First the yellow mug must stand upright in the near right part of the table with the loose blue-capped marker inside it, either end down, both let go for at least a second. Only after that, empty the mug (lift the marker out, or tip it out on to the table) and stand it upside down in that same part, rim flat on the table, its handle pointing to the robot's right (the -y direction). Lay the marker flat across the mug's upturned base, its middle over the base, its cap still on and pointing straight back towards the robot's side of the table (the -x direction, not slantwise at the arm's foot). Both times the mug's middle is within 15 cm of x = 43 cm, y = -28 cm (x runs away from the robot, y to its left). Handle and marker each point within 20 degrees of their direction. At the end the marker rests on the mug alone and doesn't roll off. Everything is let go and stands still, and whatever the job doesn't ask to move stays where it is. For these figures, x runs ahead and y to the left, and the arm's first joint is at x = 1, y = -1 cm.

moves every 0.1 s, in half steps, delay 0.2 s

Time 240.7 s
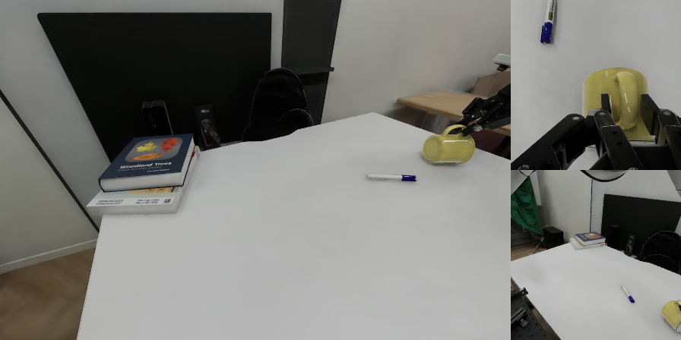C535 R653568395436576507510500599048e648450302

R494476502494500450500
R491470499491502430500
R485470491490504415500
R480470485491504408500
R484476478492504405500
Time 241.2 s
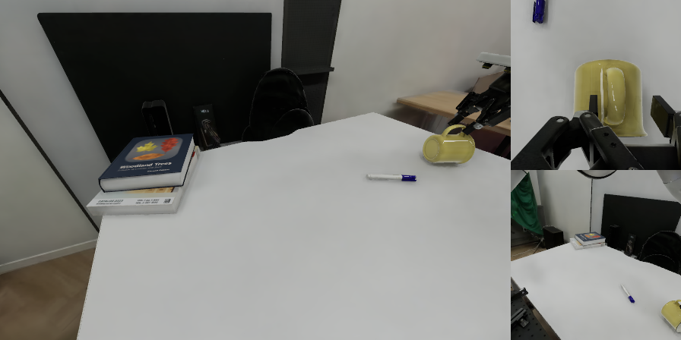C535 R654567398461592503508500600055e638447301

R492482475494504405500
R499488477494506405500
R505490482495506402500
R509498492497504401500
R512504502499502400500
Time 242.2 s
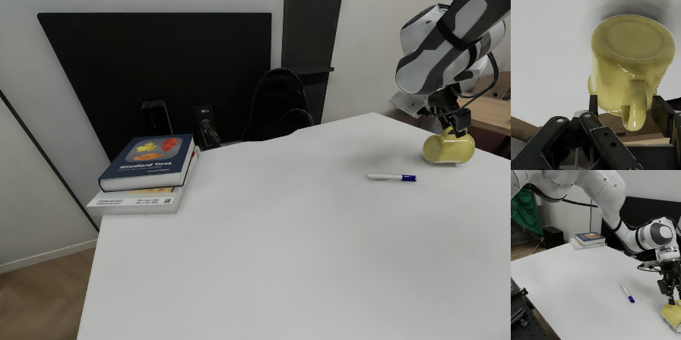C535 R650569393568573493508502600055e591462294

R510480518504502485500
R502474514503502492500
R498472510
R495476509
R494480507
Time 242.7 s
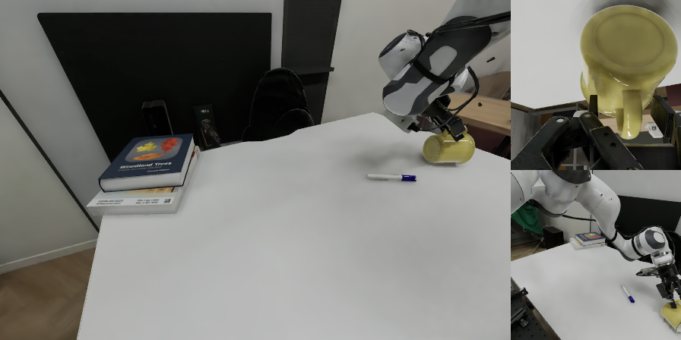C535 R653570395574567493509501600055e587470294

R495484504
R496490500
R497494497
R497498497
R497498497
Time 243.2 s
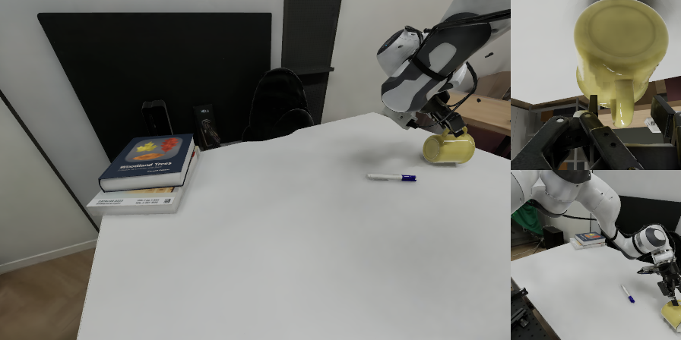C535 R652568396575566493509500600055e587469294

R497498497
R497498497
R498498496
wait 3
R500502496
R500502496
R500502496
hold
hold
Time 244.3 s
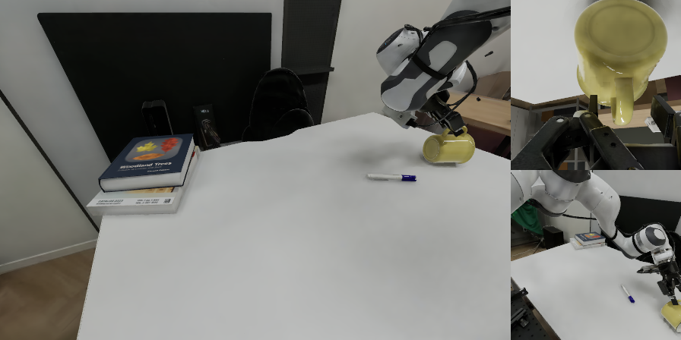C535 R652567396575566493509500600055e587469294

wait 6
R503504503
R506508504500504500500
R507510506
R509510505
R507510506500504500460
R505508507500504500460
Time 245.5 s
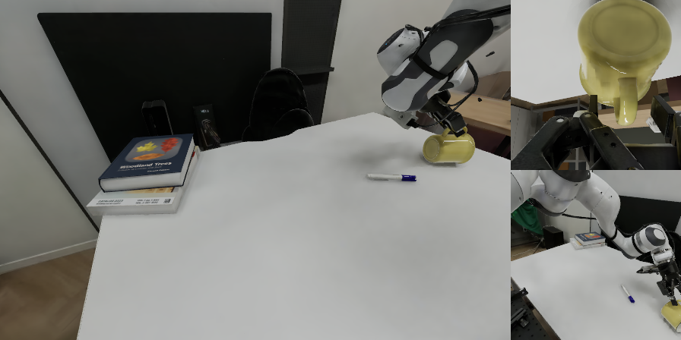C535 R652568395575566492510500599055e587469294

R503508507500504500460
R503508507500504500460
R501508508500504500466
R501506508500502500475
R501496508501502502482
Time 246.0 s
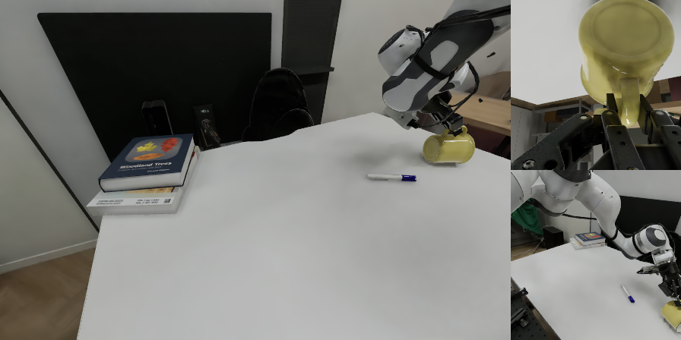C535 R653568395574566491511500599017e588469295

R501486506499500503482
R502468499498496512482
R503448492496494521490
R504434483493490540490
R505426476491486556490
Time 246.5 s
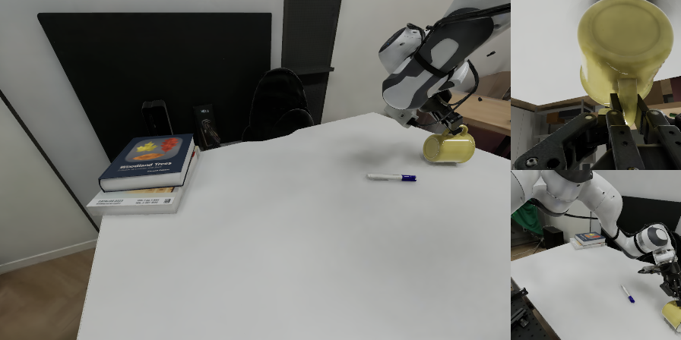C535 R653566396572569491511501599017e592464295

R507436465490482572490
R503450455490478583490
R497472451489476592490
R491486449491474595490
R488502451492472597490
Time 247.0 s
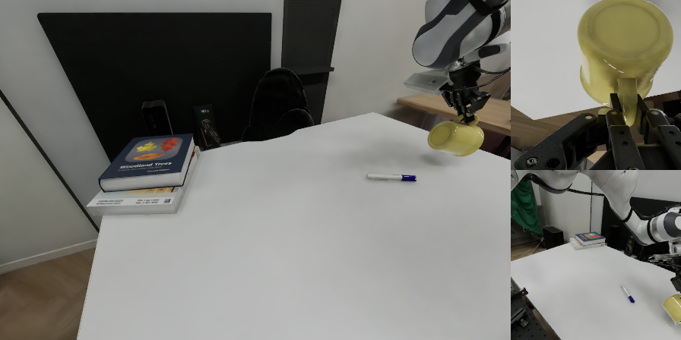C535 R656558392538592489500512599017e607448294

R486512452492472597490
R481524451491472595490
R478532455490472594490
R474540465491474586490
R474548474492476582490
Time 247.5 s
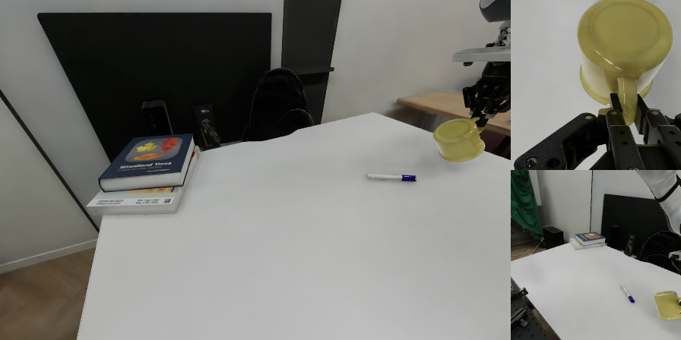C535 R655561384479596483478512597017e631441296

R475560482492480573490
R475572487492480567490
R479578492493484555490
R481576495495488544490
R485570500495492528490
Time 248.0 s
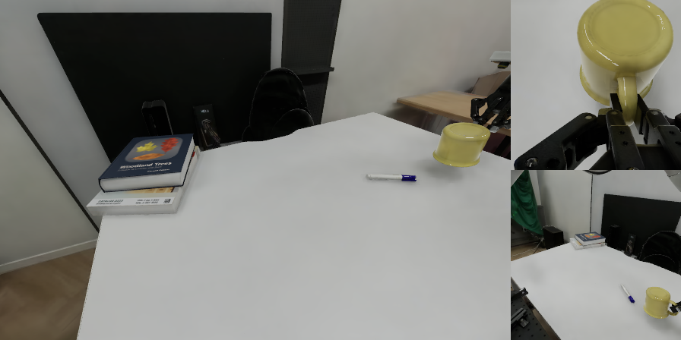C535 R652568379443578474463503593017e647451302

R486562502497494519490
R487554501498496510490
R487550501498498505490
R490546498
R493542494
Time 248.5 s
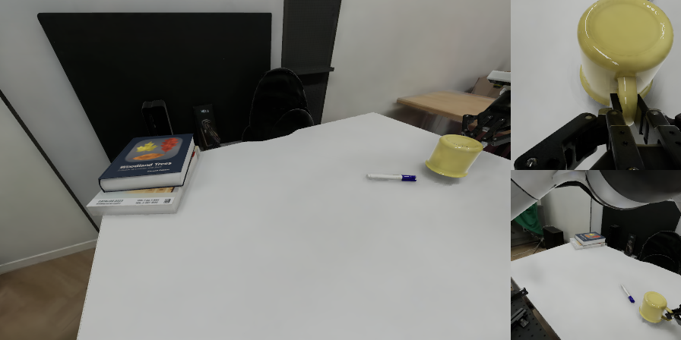C535 R651576380437573472460501592017e653461306

R495540493
R495536493
R495532493
R495530493
R497528493499502503529
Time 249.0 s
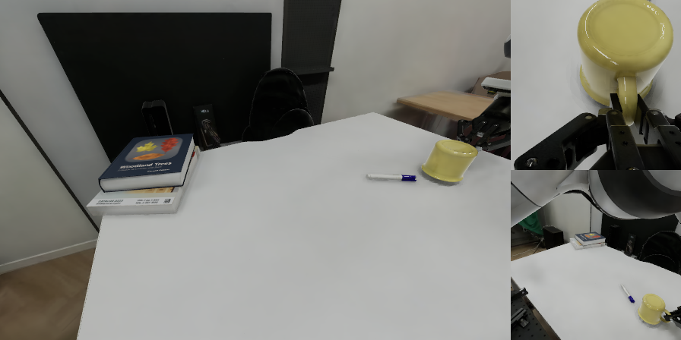C535 R650579380437572471459501591017e653464307

R497526493499502503529
R500514496499502503528
R504506494499500503520
R508480494497502499511
R510458493497504497500
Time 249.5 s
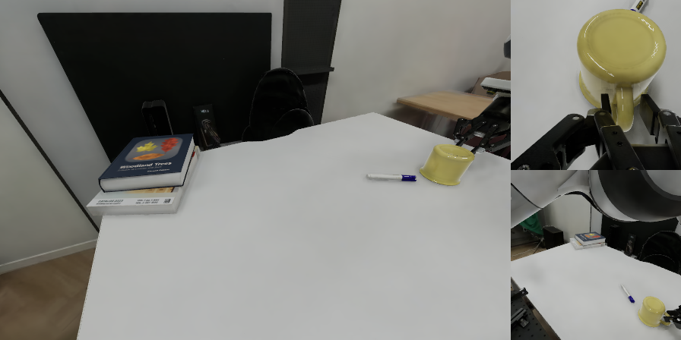C535 R651578381436572472460500591045e653463307

R490438487496510485500
R472426480495514474500
R437438464495522459540
R411458451497526447540
R383488435500534439539
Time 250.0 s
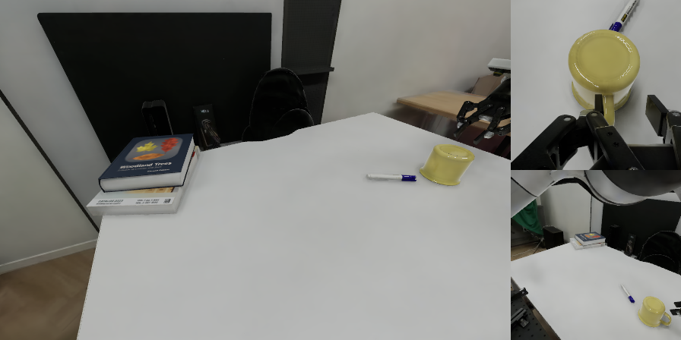C535 R649565385440576477465501593049e648455303

R370510421503538436530
R368524411504544433521
R373528407506546432512
R390540410507544436500
R404548419510542441500
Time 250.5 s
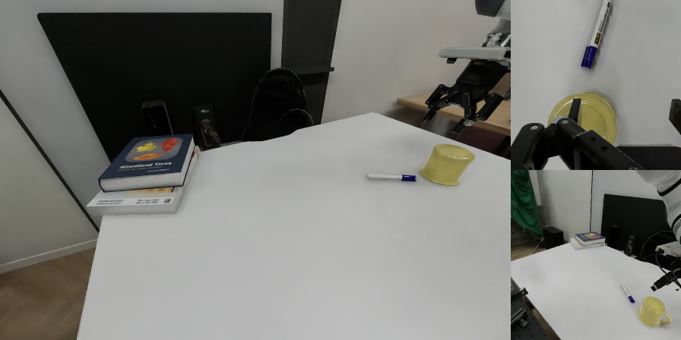C535 R618563382473596491490507599088e624436291

R437578434508534453500
R462602447508528462500
R495604463506520473500
R518596477506514478500
R531568487504510483500
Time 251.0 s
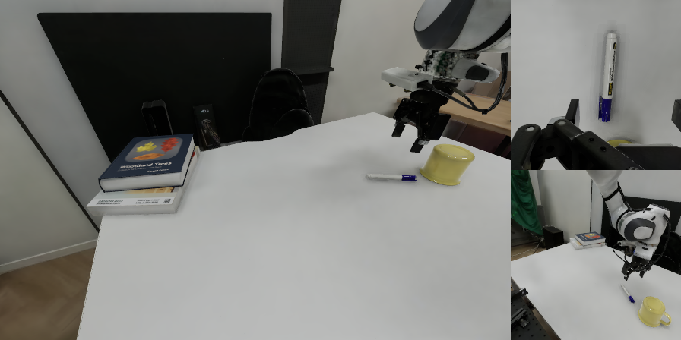C535 R599575373495600498508502600088e608433284

R533542490502506488500
R529522492503504492500
R526514495501504493500
R525512493501504493500
R525512493501504493500
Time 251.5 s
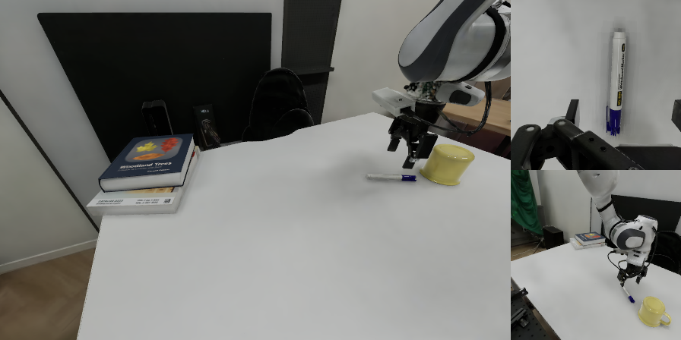C535 R601580372498600499510501599088e604437286

R520514491502502495500
R513514490
R507510491
R502504495
hold
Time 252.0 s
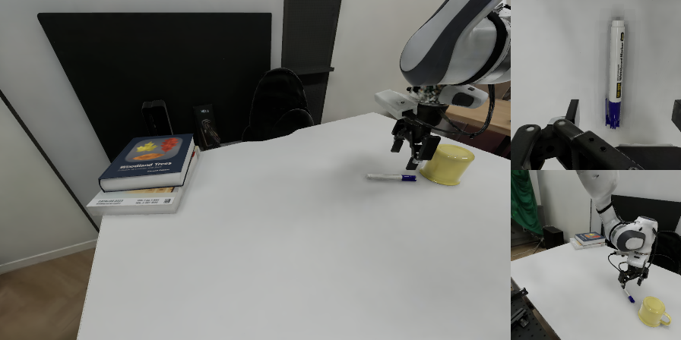C535 R604582372501600500511500599088e604437286

hold
hold
hold
hold
hold
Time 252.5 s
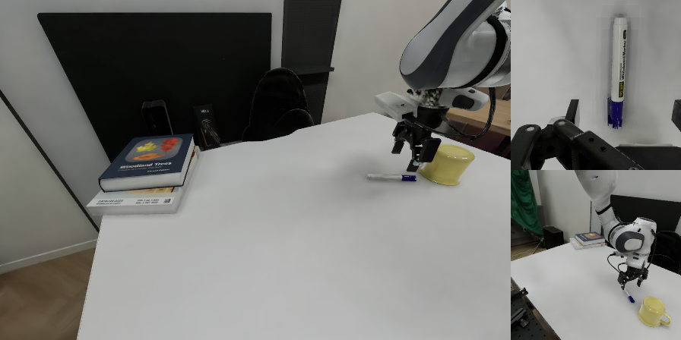C535 R604582372501600500512500599088e603438286

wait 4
R496508500
R493518499
R487540499
R482560499
R485570500
R489572505
R493556509
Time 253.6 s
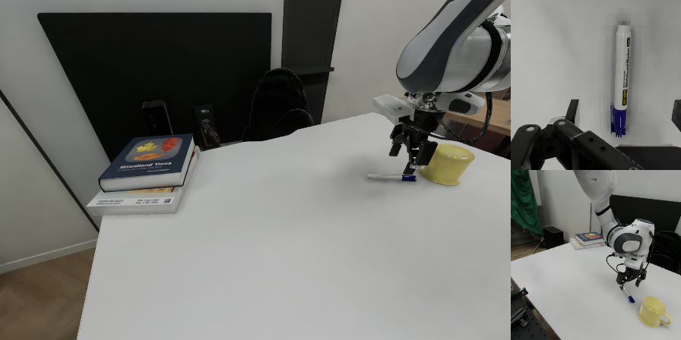C535 R601586370500600500512500599088e602439287

R496538515
R496524517500498500460
R496518517498498501460
R497514514498498501460
R498514512498498501460
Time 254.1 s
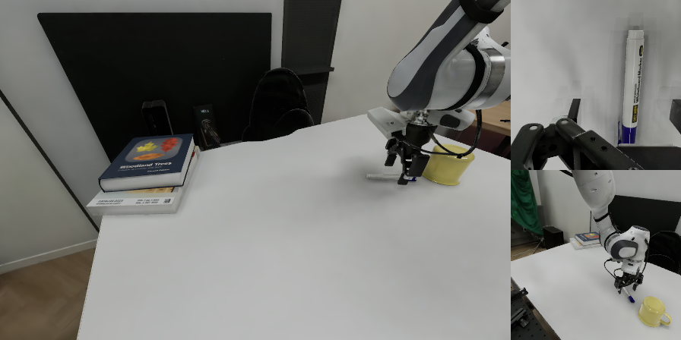C535 R601591370501600500512500599075e600443289

R499514507498498501460
R499512503498500501460
R498506501498500501460
R499502498498500501462
R499498498498500501471
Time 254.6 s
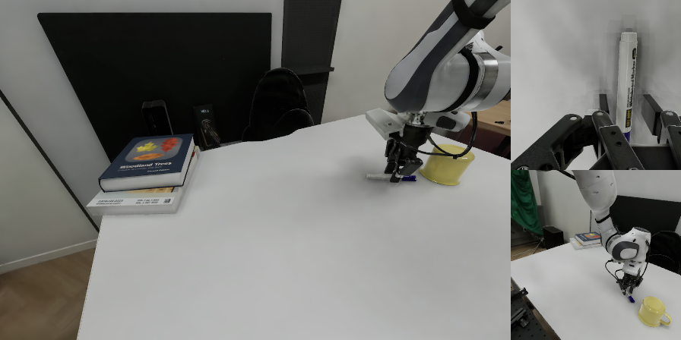C535 R601593372501600500511500599028e601445290

R499494498500500500480
R499486498500500500484
R501476497500500500484
R503446497500504500484
R507414495500506500490
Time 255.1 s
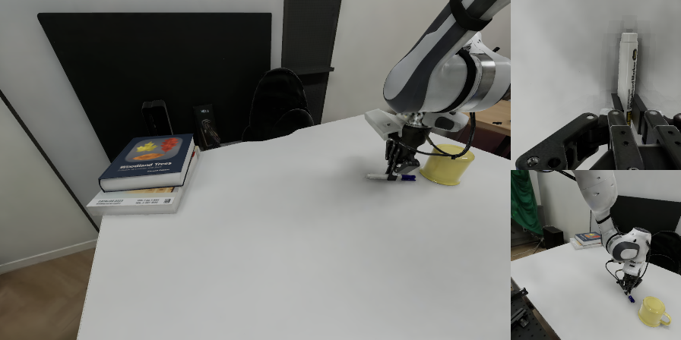C535 R600593372500600500511500599015e601443289

R521378493499524498490
R532352488499542498490
R564358481499568498490
R591376474499588498490
R627414471497604499490
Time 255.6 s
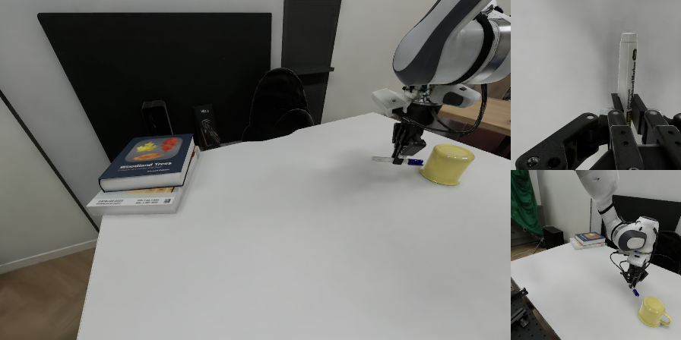C535 R604576376500600500527500596015e603438286

R649446473497614499490
R647472476497606499490
R633488480500596500490
R593496484500570500490
R562502488500548500490
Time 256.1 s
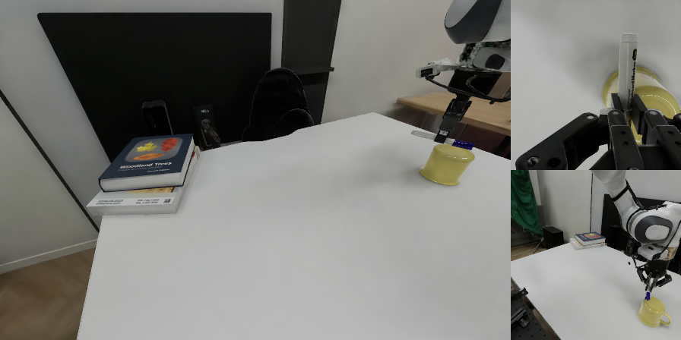C535 R633565375500600499582500558015e609431282

R529502492500528500490
R510504493500518500490
R499502494501512497490
R499500494501510497490
R498498496501508497490
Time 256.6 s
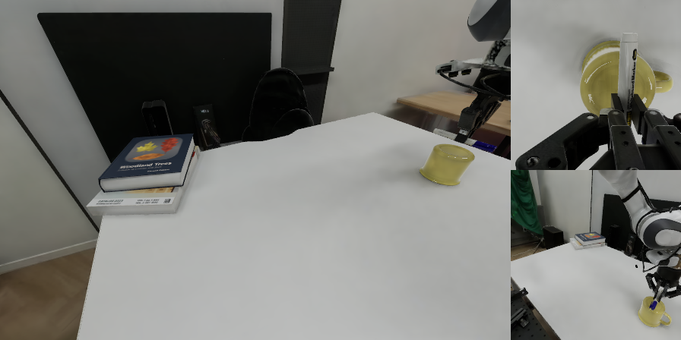C535 R639565375500600499589501546015e611431283

R498498496501506497490
R498498496
R500498496
R503498497
R505500496
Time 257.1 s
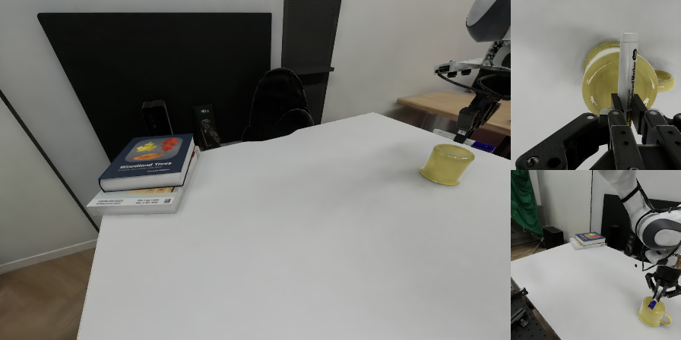C535 R638565374500600499590501543015e610431283

R504500498
hold
hold
hold
hold
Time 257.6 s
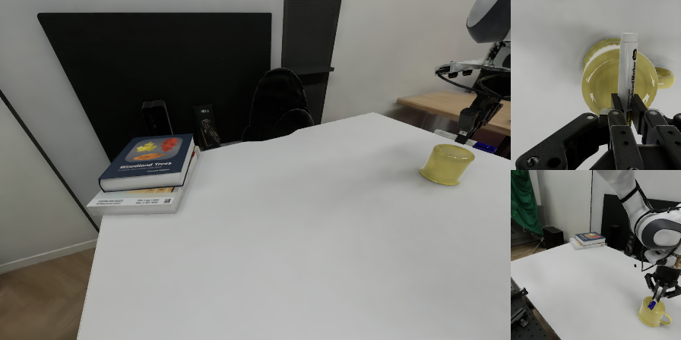C535 R639565374501600499590500543015e610431282

R500504500
R498508501
R498520501
R497530503
R495536504
R496538506
R497530508
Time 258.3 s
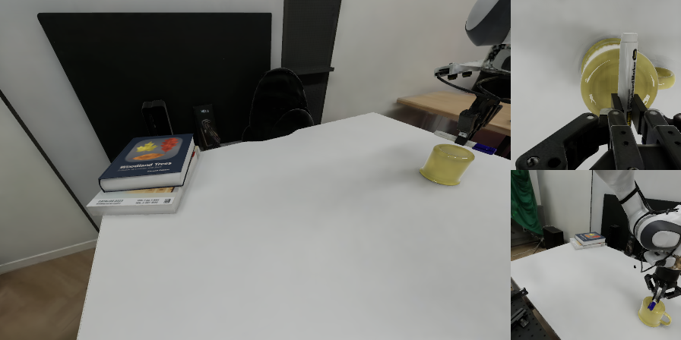C535 R638567374501600499590499543015e609432283

R499522509
R500512511
R499506513
R499506513
R498506512
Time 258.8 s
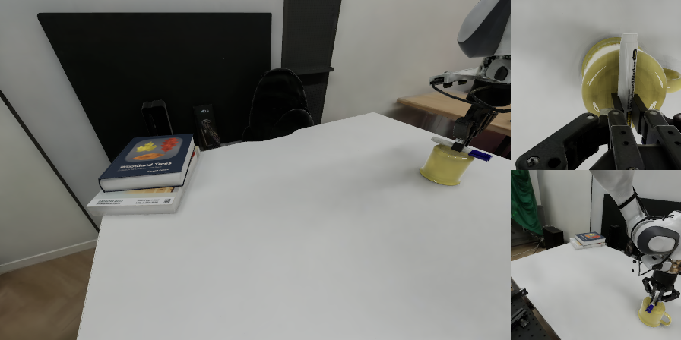C535 R638570373502600499591498542015e608434285

R498504512500498504527
R499502509501498502527
R499502507501500502526
R498504501498500501517
R497498499498500501509
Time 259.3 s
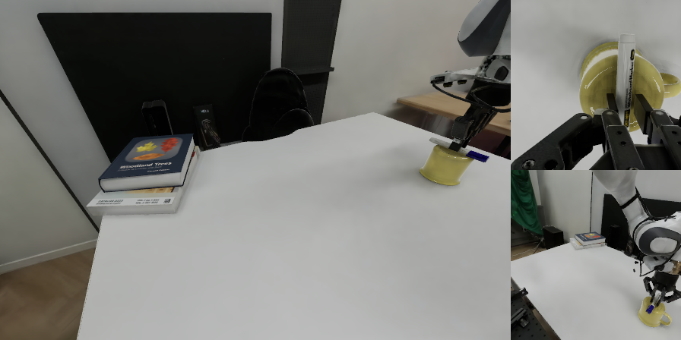C535 R638571375500600500590500543033e609434285

R499490498
R498466496498500501540
R499442494498500501540
R500412489498500501540
R497388484498500501535
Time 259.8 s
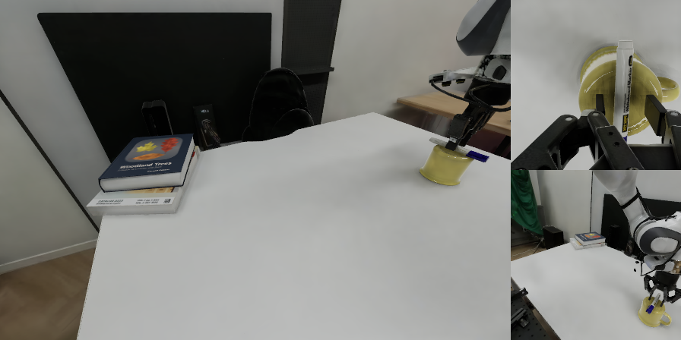C535 R639568377501600501590499544058e610432284

R493394479496502502526
R492408475496504502517
R493440473496506502508
R496468471496506500500
R495486469496504500500
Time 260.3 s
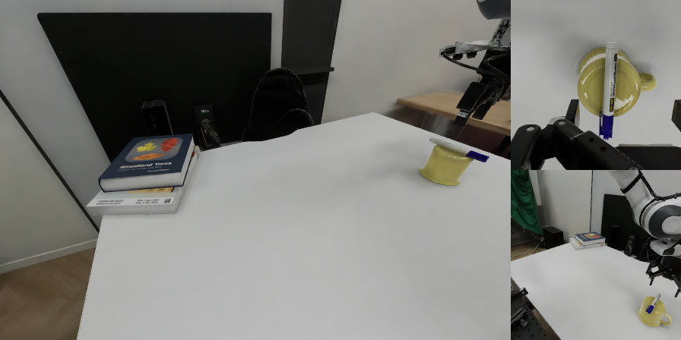C535 R639554378500600502589499545088e612428279

R497492468495504498500
R497492468495504498500
R498492470495504498500
R496490476
R497490482
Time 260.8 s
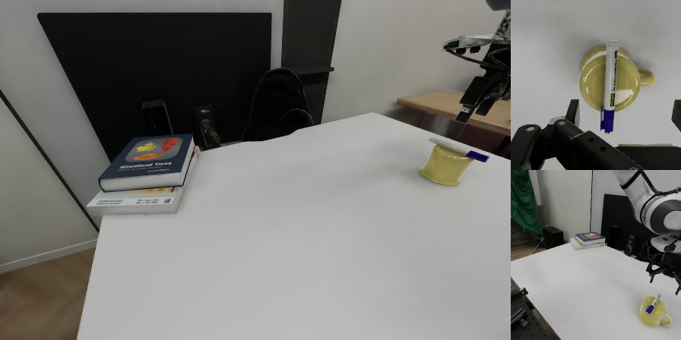C535 R639553376501600500590499544088e613426278

R498492490
R500494496
hold
hold
R500502504
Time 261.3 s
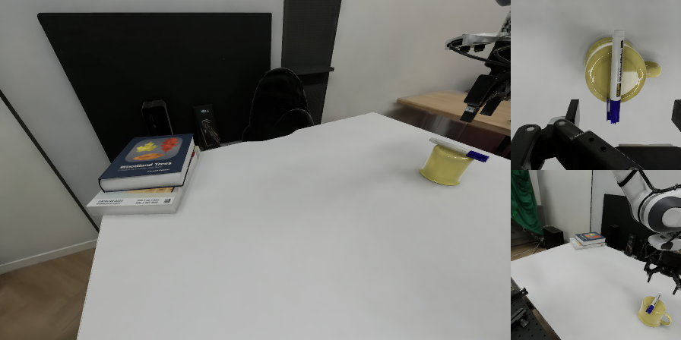C535 R638552374500600499590500543088e613425276

R500504504
R500504504
R500504504
R500504504
R500504504
R500504504
R500504504
R502502504
R502502504
R502502504
R502502504
R502500504
R500500504
R500500504
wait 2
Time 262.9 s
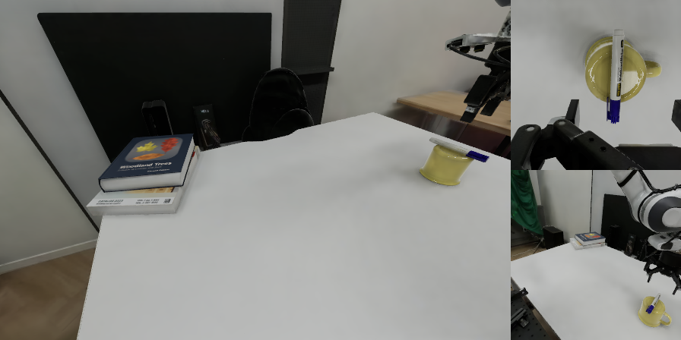C535 R638552374501600499590500543088e613425276

hold
hold
hold
hold
hold
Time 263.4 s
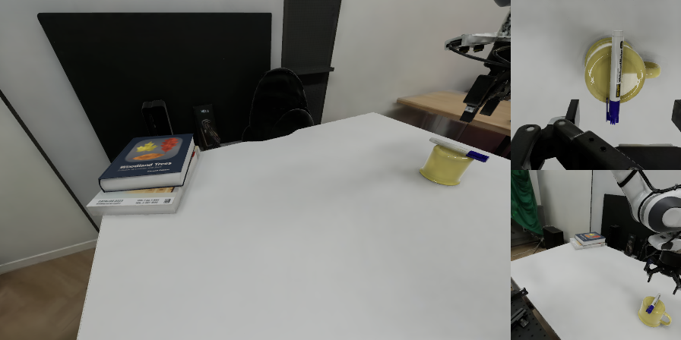C535 R638552374501600499590500543088e613425276

done
